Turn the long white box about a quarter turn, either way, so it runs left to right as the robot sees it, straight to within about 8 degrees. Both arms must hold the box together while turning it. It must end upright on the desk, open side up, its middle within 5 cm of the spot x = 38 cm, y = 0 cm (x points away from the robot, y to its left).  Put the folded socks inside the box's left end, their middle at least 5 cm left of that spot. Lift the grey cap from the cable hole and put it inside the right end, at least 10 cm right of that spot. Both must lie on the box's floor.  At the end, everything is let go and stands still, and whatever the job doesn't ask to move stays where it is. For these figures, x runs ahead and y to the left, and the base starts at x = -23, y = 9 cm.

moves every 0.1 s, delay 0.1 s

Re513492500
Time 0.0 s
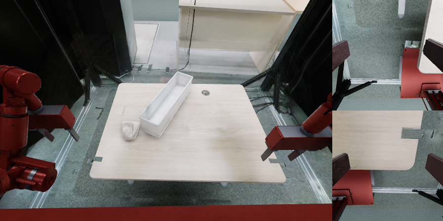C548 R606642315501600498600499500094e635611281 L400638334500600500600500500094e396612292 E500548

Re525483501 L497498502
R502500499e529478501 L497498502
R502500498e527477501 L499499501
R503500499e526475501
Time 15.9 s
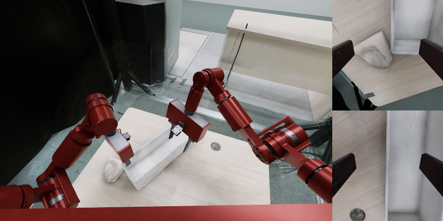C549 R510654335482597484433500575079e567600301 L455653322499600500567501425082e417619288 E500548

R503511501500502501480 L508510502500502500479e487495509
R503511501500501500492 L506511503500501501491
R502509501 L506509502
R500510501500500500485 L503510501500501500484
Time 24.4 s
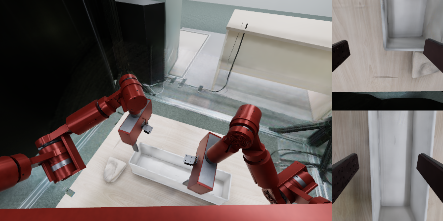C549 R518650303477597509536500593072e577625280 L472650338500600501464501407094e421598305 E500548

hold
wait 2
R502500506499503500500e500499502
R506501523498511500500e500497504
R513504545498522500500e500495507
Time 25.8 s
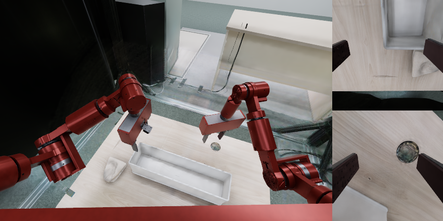C549 R554665348496600504598504520072e578618289 L472650339499600501464501407094e420598305 E500548

R520511505496510497500e501496504
R507504501498504499500e500498502
hold
hold
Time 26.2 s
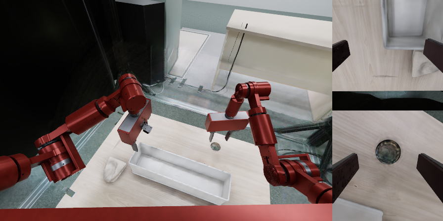C549 R561669350499600499600501507072e579616291 L472650339499600501464501407094e420598305 E500548

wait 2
R500501500500500500496
R500502500
R500502500
R500502500
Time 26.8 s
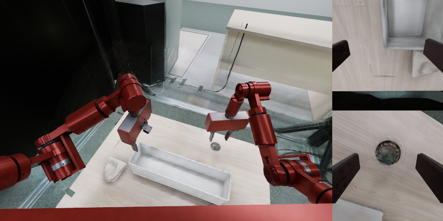C549 R561669350499600499600501507069e579616291 L472650339499600501464501407094e420598305 E500548

R500502500
R500503500
R500503500
R500502500
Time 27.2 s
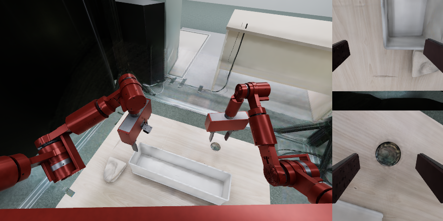C549 R561670351499600499600501507069e579616291 L472650339499600501464501407094e420598305 E500548

R500502499
R500503499
R500503500e506502500
R500502500e507501500
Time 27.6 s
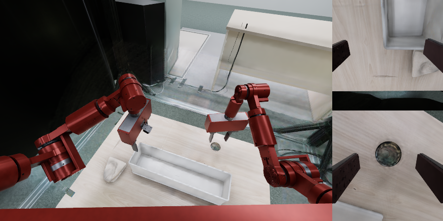C549 R561671350499600499600501507069e579616290 L472650339499600501464501407094e420598305 E500548

R501502500
R500502500
R500502500
R500502500
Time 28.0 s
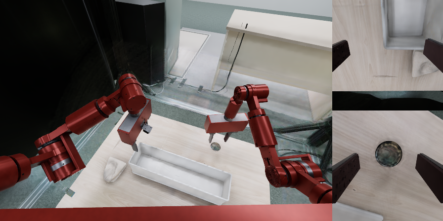C549 R561672350499600499600501507069e580617290 L472650339499600501464501407094e420598305 E500548

R500503500
R500503499
R500502499
R500502500
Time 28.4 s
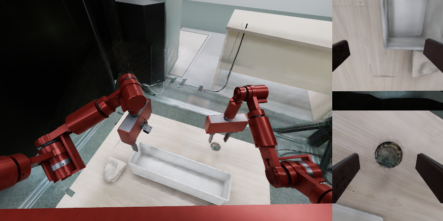C549 R561673350499600499600501507069e580617290 L472650339499600501464501407094e420598305 E500548

R500503500
R500503500
R500502500
R500502500
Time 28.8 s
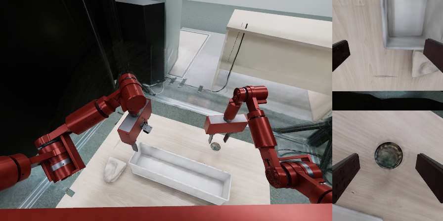C549 R561674350499600499600501507069e580617290 L472650339499600501464501407094e420598305 E500548

R500503500
R500503499
R500502499
R500502500
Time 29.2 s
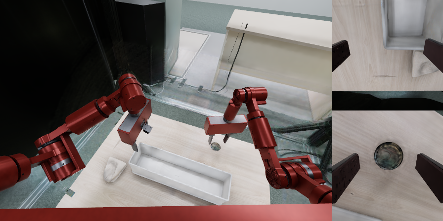C549 R561675350499600499600501507069e580618290 L472650339499600501464501407094e420598305 E500548

R500502500
R500502500e505502499
R500502500501500500495e506502499
R501502500501500500495
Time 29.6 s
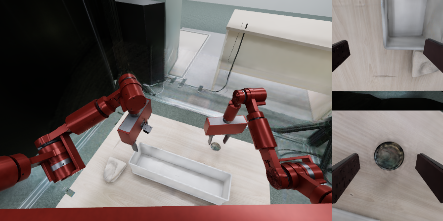C549 R561676350499600499600501507068e581618289 L472650339499600501464501407094e420598305 E500548

R500503499
R500503499
R500502500
R500502500
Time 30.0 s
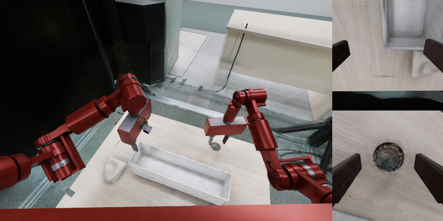C549 R561677350499600500600501507066e582619289 L472650339499600501464501407094e420598305 E500548

R500503500
R500503500
R500502500
R500502499
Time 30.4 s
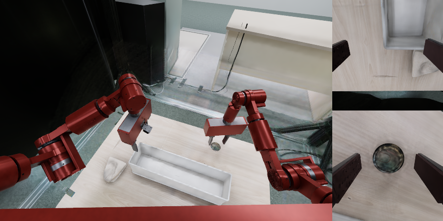C549 R561678350499600500600501507065e582619289 L472650339499600501464501407094e420598305 E500548

R500503499
R500503500
R500502500
R500502500
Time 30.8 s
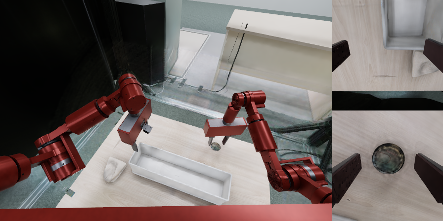C549 R561679350499600500600501507065e582619288 L472650339499600501464501407094e420598305 E500548

R500503500
R500503499
R500502499
R500502500
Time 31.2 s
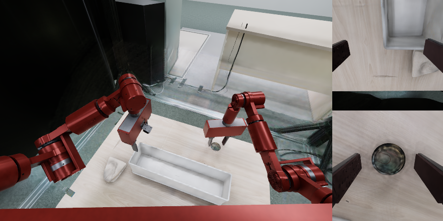C549 R561680350499600500600501507065e582619288 L472650339499600501464501407094e420598305 E500548

R500502500
R500502500
R500503500
R500503500
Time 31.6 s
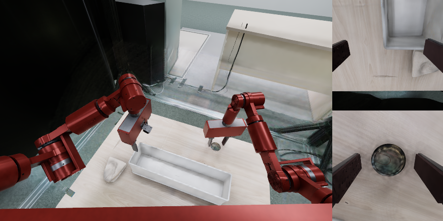C549 R561681350499600500600501507065e582619288 L472650339499600501464501407094e420598305 E500548

R500503499
R500502499
R500502500
R500502500
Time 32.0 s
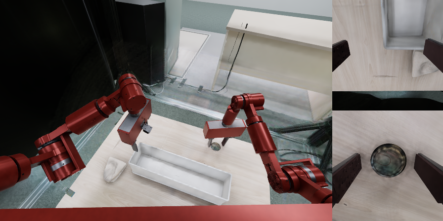C549 R561682350499600500600501507065e582620287 L472650339499600501464501407094e420598305 E500548

R500503500
R500503500
R500502500
R500502500
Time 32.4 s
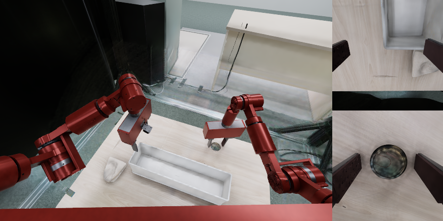C549 R561683350499600500600501507065e582620287 L472650339499600501464501407094e420598305 E500548

R500502500
R500502499
R500502499
R500503500
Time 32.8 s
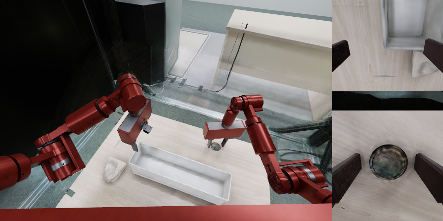C549 R561684350499600500600501507065e582620287 L472650339499600501464501407094e420598305 E500548

R500503500
R500502500
R500500500
hold
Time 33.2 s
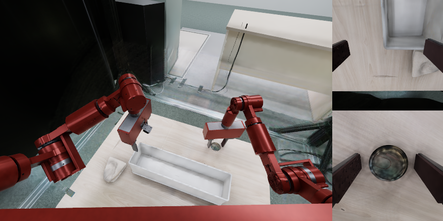C549 R561684350499600500600501507065e582620287 L472650339499600501464501407094e420598305 E500548

R500500499
hold
R500500500500500500460
R500500500500500500460
R500500500500500500460
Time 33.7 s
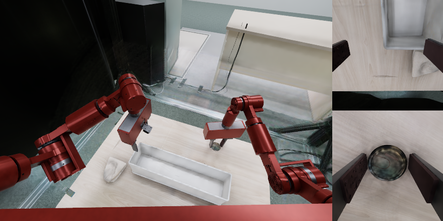C549 R562684350499600501600501507049e582620287 L472650339499600501464501407094e420598305 E500548

R500500500500500500460
R500500500500500500460
R500500500500500500460
R500496500
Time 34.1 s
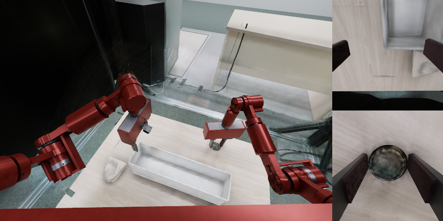C549 R561684350499600501600501507048e582620287 L472650339499600501464501407094e420598305 E500548

R500492500
R500486500
R500482500
R500481500
R500481501
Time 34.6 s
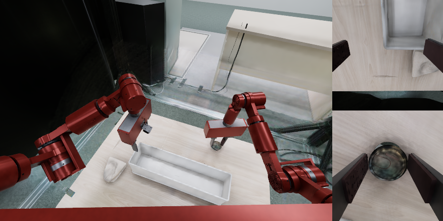C549 R562679349499600500600501507048e582620288 L472650339499600501464501407094e420598305 E500548

R500488501
R500496501
hold
hold
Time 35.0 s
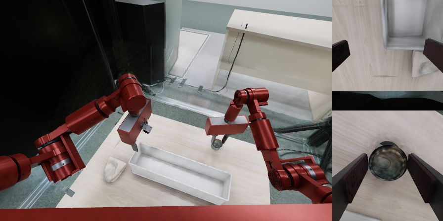C549 R562675350499600501600501507048e582619289 L472650339499600501464501407094e420598305 E500548

R497493492
R495486484
R491476473
R488469464
R486467460499499500490
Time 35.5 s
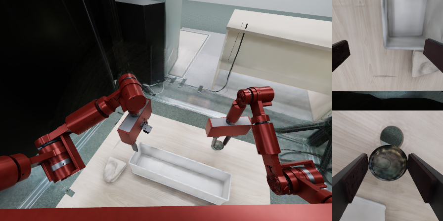C549 R559667341499600501600501507048e581621286 L472650339499600501464501407094e420598305 E500548

R485466460
R490477472
R494489484
R496493488
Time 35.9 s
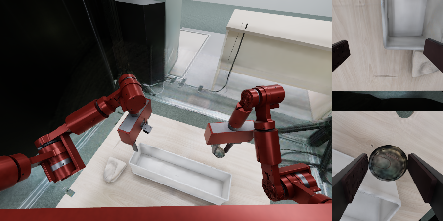C549 R554656327499600500600501508048e577622283 L472650339499600501464501407094e420598305 E500548

R496493488
R496493489e503500501
R496493489e503500502
R497493488
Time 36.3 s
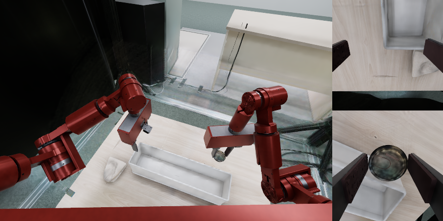C549 R552653322499600500600501508048e576622282 L472650339499600501464501407094e420598305 E500548

R496493490
R496497489
R495499487
R495500486
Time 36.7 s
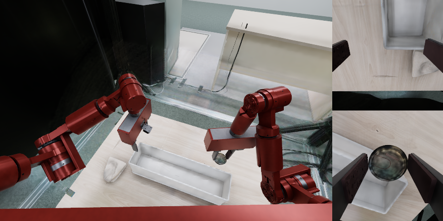C549 R551651318499600500600501508048e576623282 L472650339499600501464501407094e420598305 E500548

R496500486
R496500486e503503497
R495499487e503502498
R496499487500499500490
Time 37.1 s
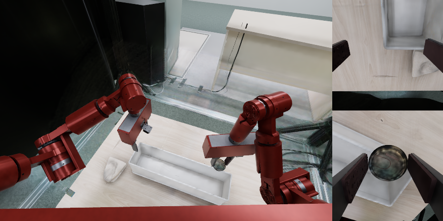C549 R549651312499600500600501507048e575624279 L472650339499600501464501407094e420598305 E500548

R496500487
R496504488
R496508490
R497510490
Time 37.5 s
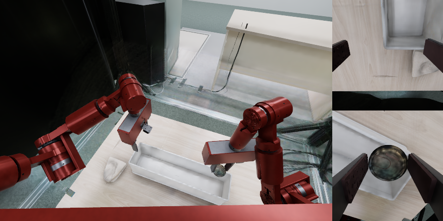C549 R548652307499600500600501508048e575626276 L472650339499600501464501407094e420598305 E500548

R497510490e507506493
R496510490e508505494
R497509490
R498508492
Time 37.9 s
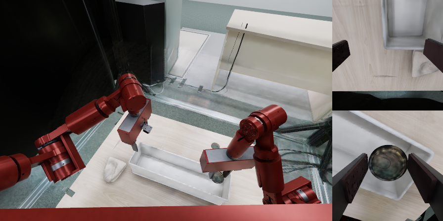C549 R546655303499600499600501508048e576628273 L472650339499600501464501407094e420598305 E500548

R499510496
R500513499
R500514500
R500514500
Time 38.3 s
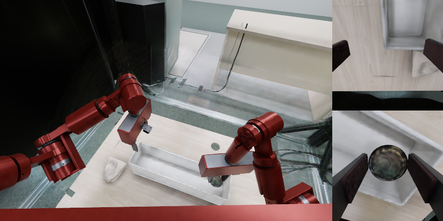C549 R546660301499600500600501508048e578631269 L472650339499600501464501407094e420598305 E500548

R500514499e510504496
R500514499e511503496
R501514500
R500511500
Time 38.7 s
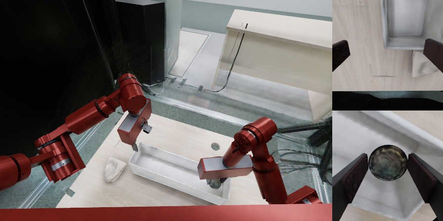C549 R546666301499600500600501508048e581632266 L472650339499600501464501407094e420598305 E500548

R500511500
R500513500
R500514500
R500513500
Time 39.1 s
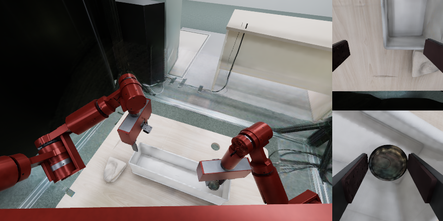C549 R546671301499600500600501508048e583633263 L472650339499600501464501407094e420598305 E500548

R500513500
R500513499
R500507499500499500514
R500501500500499500513
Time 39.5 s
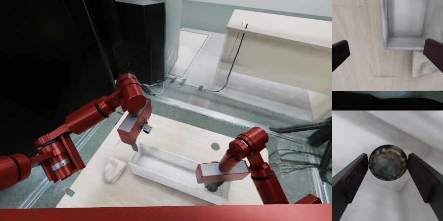C549 R545677301499600500600501508050e584635260 L472650339499600501464501407094e420598305 E500548

R500500501500500500509
hold
hold
hold
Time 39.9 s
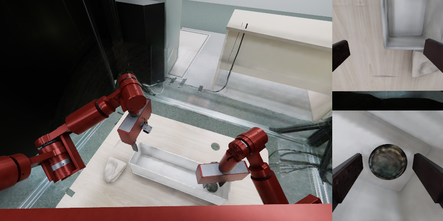C549 R546677301499600499600501508062e585635260 L472650339499600501464501407094e420598305 E500548

R500490500
R500481500
R501467501
R500456501
R506454500500500500508
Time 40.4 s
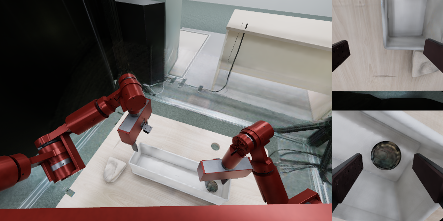C549 R546667301499600499600501509062e582633265 L472650339499600501464501407094e420598305 E500548

R514455498500500500508
R509474499501500500521e498491517 Le501499500
R502493501501500500518e497498503 Le501499500
R500499500500500500506e494501496 Le501499500
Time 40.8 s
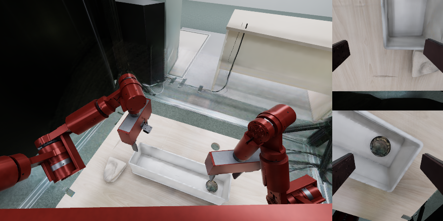C549 R550653300499600500600501508084e579628274 L472650339499600501464501407094e420598305 E500548

Re493501495 Le501499500
Re493501495 Le501499500
Re493501494 Le501499500
Re492501494 Le501499501
